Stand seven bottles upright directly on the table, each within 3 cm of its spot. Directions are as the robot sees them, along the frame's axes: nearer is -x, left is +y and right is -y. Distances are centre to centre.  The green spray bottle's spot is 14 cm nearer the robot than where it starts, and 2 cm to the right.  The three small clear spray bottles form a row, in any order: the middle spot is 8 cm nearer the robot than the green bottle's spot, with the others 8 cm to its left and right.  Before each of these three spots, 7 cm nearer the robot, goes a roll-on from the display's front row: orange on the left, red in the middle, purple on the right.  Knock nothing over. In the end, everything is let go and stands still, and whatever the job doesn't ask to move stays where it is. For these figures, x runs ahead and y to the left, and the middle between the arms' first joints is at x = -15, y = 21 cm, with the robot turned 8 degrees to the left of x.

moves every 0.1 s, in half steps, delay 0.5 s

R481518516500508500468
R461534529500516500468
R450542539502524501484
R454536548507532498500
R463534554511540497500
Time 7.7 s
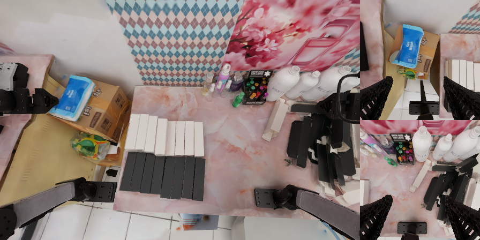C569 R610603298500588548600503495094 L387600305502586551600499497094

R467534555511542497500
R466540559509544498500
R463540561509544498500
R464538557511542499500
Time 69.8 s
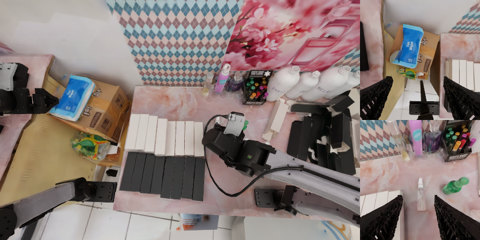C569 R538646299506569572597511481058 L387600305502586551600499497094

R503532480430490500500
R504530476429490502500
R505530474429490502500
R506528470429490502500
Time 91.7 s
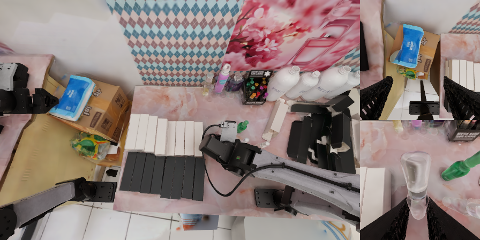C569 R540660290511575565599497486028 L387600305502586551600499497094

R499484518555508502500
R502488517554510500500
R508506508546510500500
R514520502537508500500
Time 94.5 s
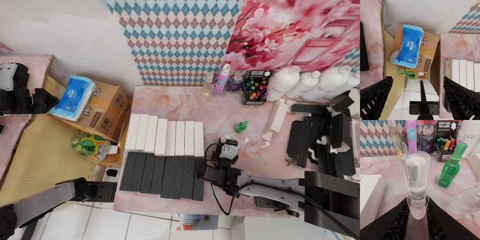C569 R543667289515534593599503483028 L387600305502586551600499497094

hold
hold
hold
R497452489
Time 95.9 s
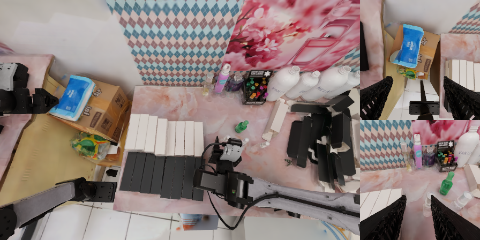C569 R539641287515535592598508481045 L387600305502586551600499497094

R537486539468512512500
R540488544467514514500
R540494546465514514500
R530496537468510512500
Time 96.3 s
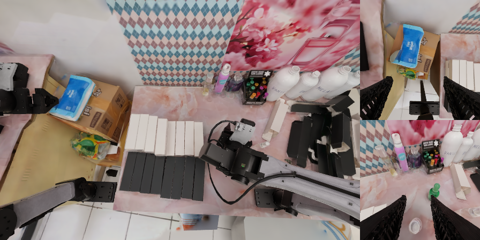C569 R549639296529548583593504465045 L387600305502586551600499497094

R534502544465512514500
R536510543463512515500
R528506536467510514500
R535506540467512516500
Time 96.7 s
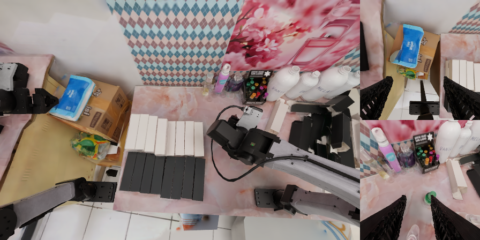C569 R556638305535560572588506453045 L387600305502586551600499497094

R534510542466512520500
R526508534470510519500
R533516538470514521500
R531520537467514524500
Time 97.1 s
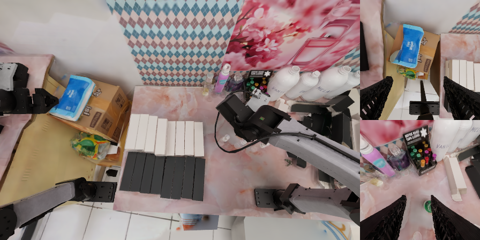C569 R563638315538570561582505443045 L387600305502586551600499497094

R520518532472510521500
R529524532471514523500
R524528525471512523500
R519524528472512526500
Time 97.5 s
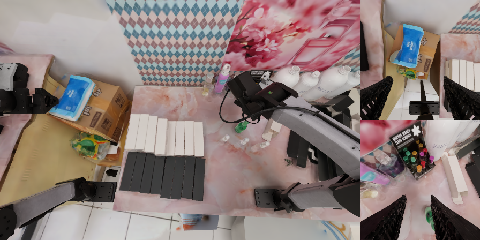C569 R569639323538578549575504434045 L387600305502586551600499497094

R522526520478510521500
R513522512481504518500
R507518506484500514500
R504514507488500515500
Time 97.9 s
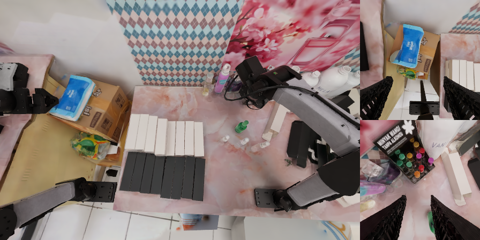C569 R574643332535586537568504427045 L387600305502586551600499497094

R506510508488500513500
R507508506491500512500
R504506507491500512500
R505506505491500510500
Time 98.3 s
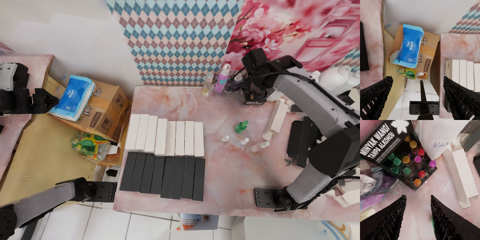C569 R578648336532590529564502423045 L387600305502586551600499497094

R504506507493500511500
R503504503493500511500
R500500500493500511500
R498498499493500511500
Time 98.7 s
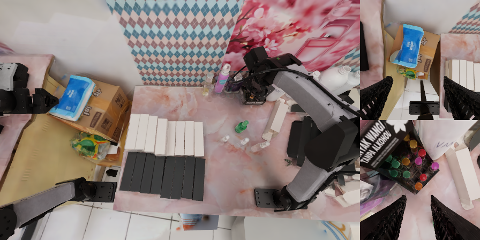C569 R580650338530591527563502422045 L387600305502586551600499497094

R498496499494498509500
R499498496494498509500
R500498494494498509500
R500498494494500507500
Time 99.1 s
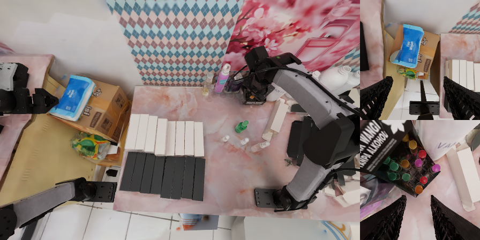C569 R581651339530592525562502421045 L387600305502586551600499497094

R499498496497500505500
R497498497
hold
hold
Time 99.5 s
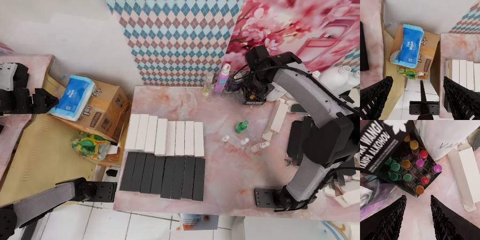C569 R580651340528593525562502422045 L387600305502586551600499497094

hold
hold
hold
R507508506501500498485
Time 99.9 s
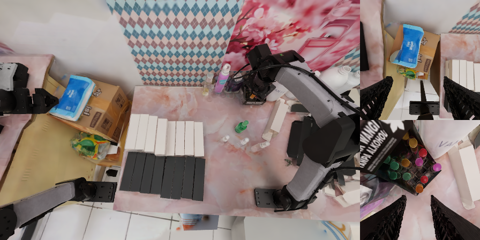C569 R580651339526594523562502422045 L387600305502586551600499497094

R509518513501500498485
R509524513501500498492
R507526512
R503522513
R501524511
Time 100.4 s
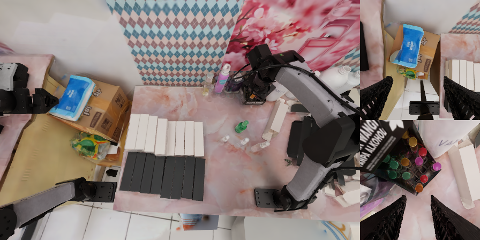C569 R580651339526594523562502422039 L387600305502586551600499497094

R502528509
R502532509
R504532509
R506532510
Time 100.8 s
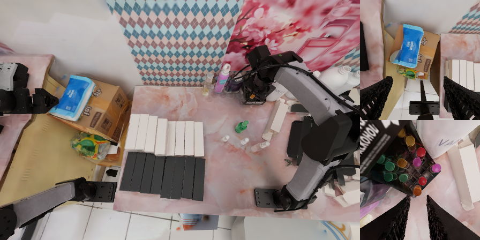C569 R581653339526594521562500422031 L387600305502586551600499497094

R506530508
R504530507
R504530509
R502530507
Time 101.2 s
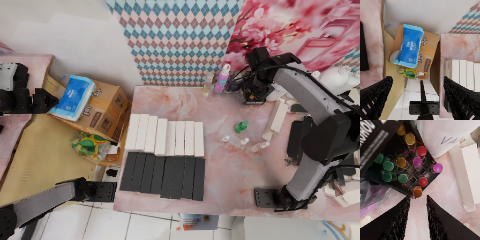C569 R581655340526594521562500422031 L387600305502586551600499497094

R502524509
R502520507
R502516509
R502516507
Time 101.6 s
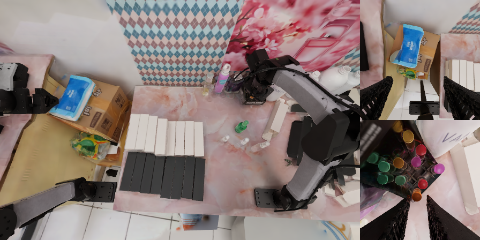C569 R582658339526594521562500422031 L387600305502586551600499497094

R503516505
R501516504
R501512504
R500506506
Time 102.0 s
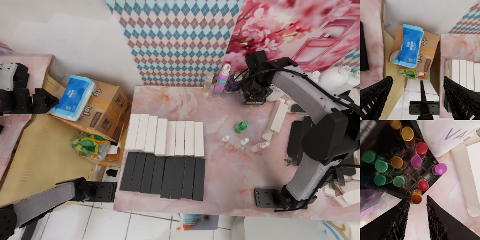C569 R582659340526594521562500422031 L387600305502586551600499497094

R501502504
hold
hold
hold
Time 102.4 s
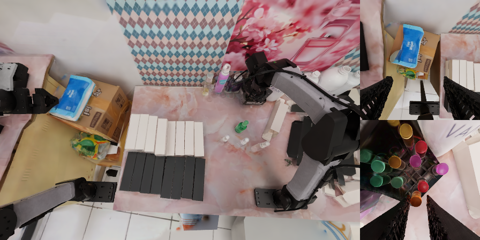C569 R582661340526594522562501422031 L387600305502586551600499497094

hold
R501500498500500500478
R501498498500500500478
R500498500500500500489
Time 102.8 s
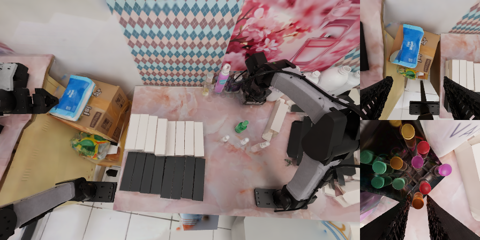C569 R582661341526594523562502422031 L387600305502586551600499497094

R500498500500500500494
R500498500500500500494
R500498500500500500494
hold
